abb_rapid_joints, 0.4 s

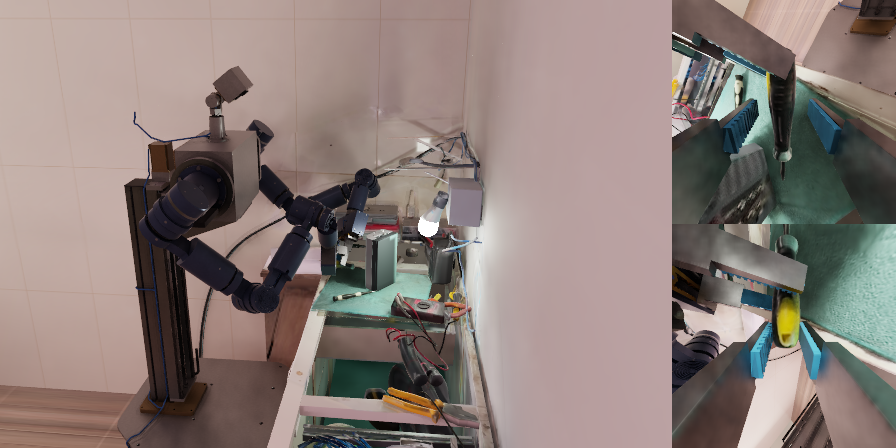R joints 134 -107 45 89 49 -89 -116, 327 36 75, -4 70 -72, 6 -71 -70, 24. L joints 40 108 76 69 -22 -125 -42, 356 60 63, -21 -62 -76, -46 75 -48, 48. Camera 526 -1714 845, -10 93 -34, 99 10 0
T_ROB_R: MoveAbsJ [134.0,-106.5,45.1,89.4,48.7,-89.5,-115.9], vmax, fine, tool0;
T_ROB_R: g_MoveTo 24.1;
T_ROB_L: MoveAbsJ [40.2,107.9,76.4,68.7,-21.8,-124.8,-41.9], vmax, fine, tool0;
T_ROB_L: g_MoveTo 47.9;

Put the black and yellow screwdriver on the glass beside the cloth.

T_ROB_R: g_MoveTo 0.0;
T_ROB_L: MoveAbsJ [40.6,107.8,76.5,68.3,-22.0,-124.2,-41.6], vmax, fine, tool0;
T_ROB_L: g_MoveTo 48.1;
